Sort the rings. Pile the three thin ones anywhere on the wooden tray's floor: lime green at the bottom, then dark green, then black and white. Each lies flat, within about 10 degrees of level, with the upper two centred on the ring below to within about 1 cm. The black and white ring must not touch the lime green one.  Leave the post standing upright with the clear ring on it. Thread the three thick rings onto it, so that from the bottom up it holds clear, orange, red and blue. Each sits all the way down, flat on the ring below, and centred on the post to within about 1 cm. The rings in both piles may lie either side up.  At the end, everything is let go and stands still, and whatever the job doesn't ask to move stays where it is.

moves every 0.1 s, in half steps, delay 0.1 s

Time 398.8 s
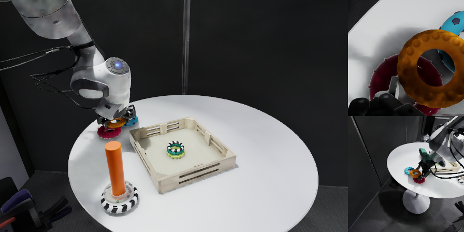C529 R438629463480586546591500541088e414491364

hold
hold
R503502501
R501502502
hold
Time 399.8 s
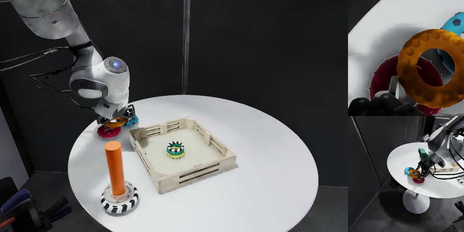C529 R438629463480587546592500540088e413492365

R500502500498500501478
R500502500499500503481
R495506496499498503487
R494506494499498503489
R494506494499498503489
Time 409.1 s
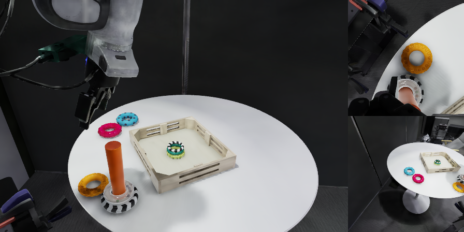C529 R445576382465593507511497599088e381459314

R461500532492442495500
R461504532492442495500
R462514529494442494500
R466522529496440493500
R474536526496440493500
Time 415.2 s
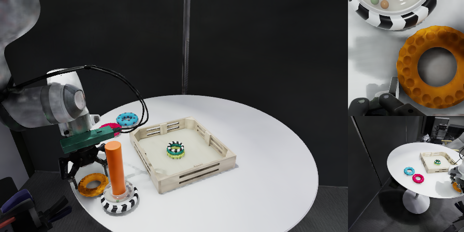C529 R436637385517595476417501445087e406474347

R504502495
R501502497
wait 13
R499500498
R500502496
hold
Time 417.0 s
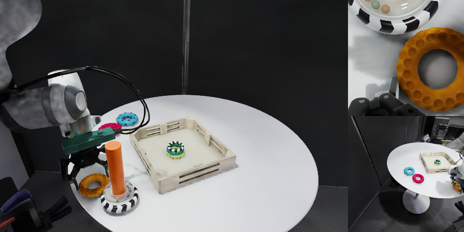C529 R437637384517596476417501445088e407474347

hold
hold
hold
hold
R500500500500500500478
R500500500500500500478
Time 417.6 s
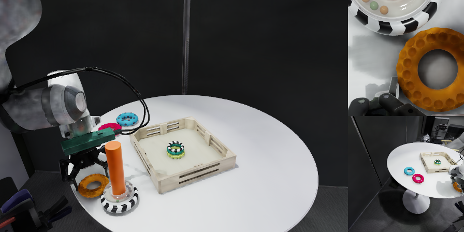C529 R437637384517596476417501444087e407474347

R500500500500502500480
R500506500499502503487
R500506500499502503487
R500506500499502503487
R500506500
R500506500
R500506500
R500506500
R500486500
R500464500498500501490
R500430500497496499490
R500398500496490498490
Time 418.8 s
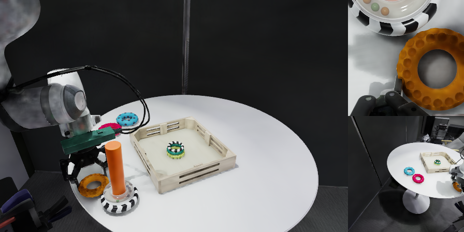C529 R437636384516596477417500444079e404472344

R500360493492486495490
R499334487490482492490
R500318481489478490490
R496358479493484493490
R496360474493484493490
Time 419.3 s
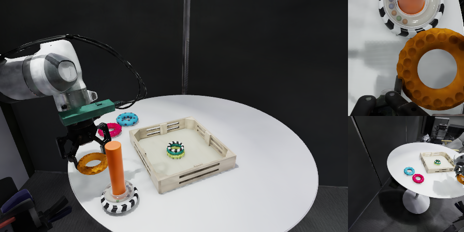C529 R439612386522595476423502436079e392464331

R498358471492482495490
R501344471490480495490
R511334469490478495490
R517332468491478494490
R535372461493480497490
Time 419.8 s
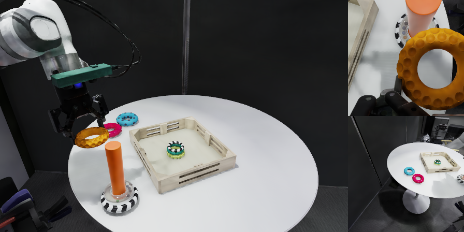C529 R443588382529592475431502427079e377459315

R549414457494482499490
R545454459494488502490
R545488459494490502490
R538506464494490502490
R535512473496490500490
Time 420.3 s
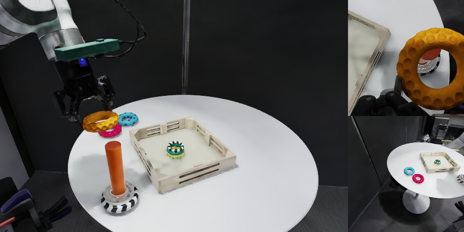C529 R453578375533591475437501422079e370459307

R525512484497492499490
R519516493498494501490
R515518498
R512518500
R512518500
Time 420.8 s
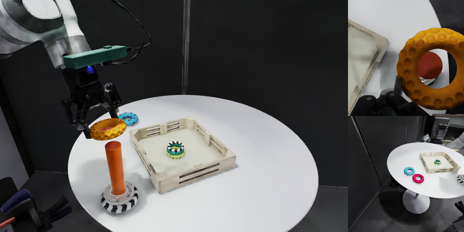C529 R457581372534590475439500421079e372459309

R509514499
R507514500
R506514501
R504512502
R502508503
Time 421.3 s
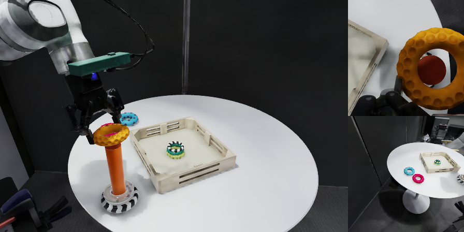C529 R458584372534591475440500420078e374459310

R500502504
R502500506
R502498506
R500498504
R500498504
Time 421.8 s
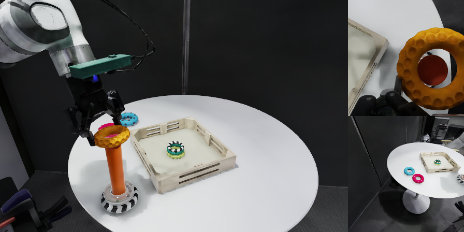C529 R459585372534591475440500420078e375459311

R499498503
hold
hold
hold
hold
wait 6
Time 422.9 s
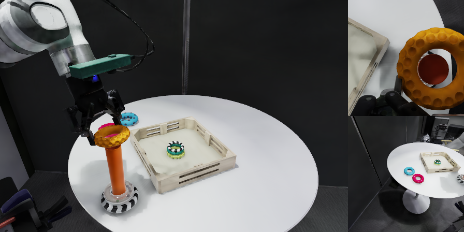C529 R459585372534591475440500420078e375459311

hold
R502506499
R503514498
R503522498
R502532499
R502544499
R502552499
R501560497
R501566494
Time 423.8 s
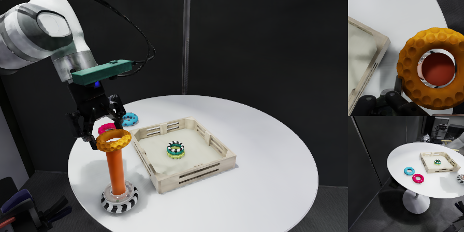C529 R459591373534591475440501420078e379459315

R500574493
R500582493
R498588494
R500594496
R498594497
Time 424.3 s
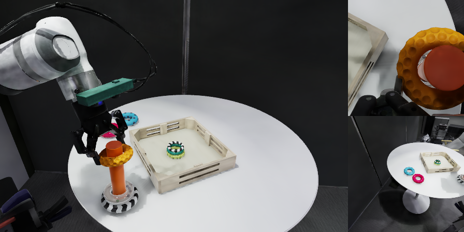C529 R459603372535590475440501420078e388461322

R499590498
R503568501
R505558504
R508550505
R508546505
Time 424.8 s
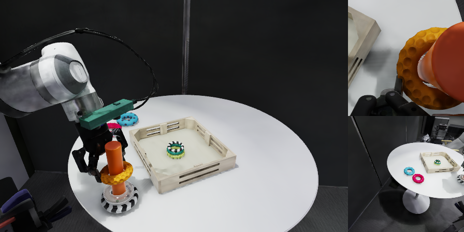C529 R458615372535590474440500420078e397464329

R505536504
R502532503
R501528502
R501528502
R500528500
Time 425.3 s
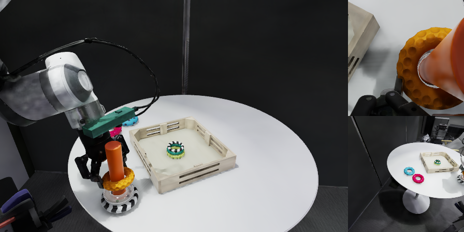C529 R459620372535590474440500420078e402466333

R500526500
R498526501
R499520503
R499516503
R499510503
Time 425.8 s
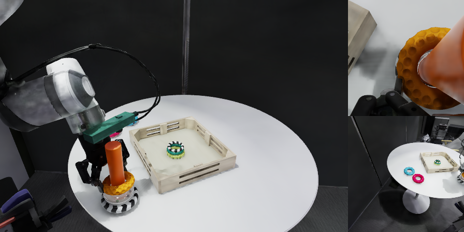C529 R459623371534590474440500420078e404467334

R499508503
R499506503
R499506503
R500506500
R500504500
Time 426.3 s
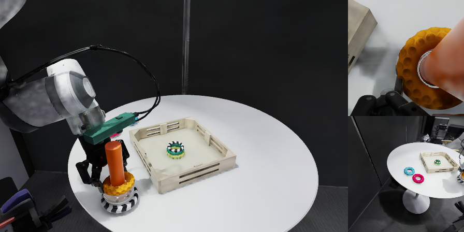C529 R458624372534590475440500420078e405467335

hold
hold
hold
hold
hold
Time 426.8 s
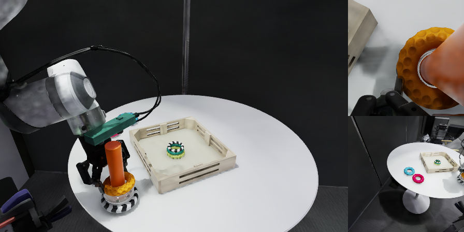C529 R459624372534591475440501420078e405468335

hold
R497502499498498501514
R497502499498498501510
R498502501500498500510
hold
R490488518
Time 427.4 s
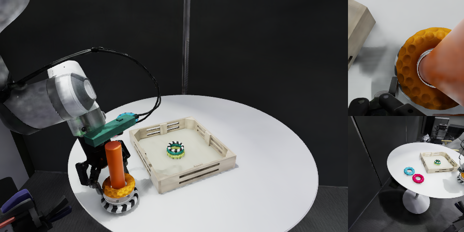C529 R458625371534591475441500420088e405468335

R478478533
R466476555500494500500
R460472571499490498500
R465472560496488498500
R466474562495486496500
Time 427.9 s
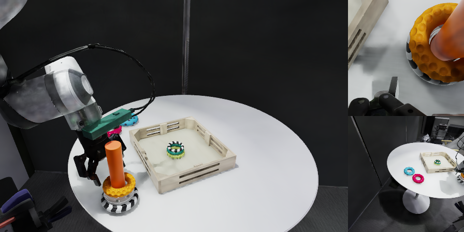C529 R454624380534592479444502417088e404468336

R468478565493486497500
R465480572493484497500
R475486554492488498500
R473492558492486498500
R472496563492486498500
